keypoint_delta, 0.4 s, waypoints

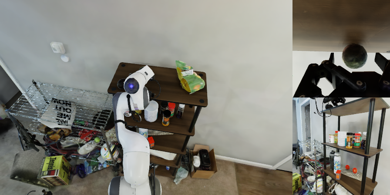R -19 732 802, 13 56 82, -99 2 15, 88. Camera 1469, 0 76 65, 100 0 0

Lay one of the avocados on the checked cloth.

R505515545494498508493493503
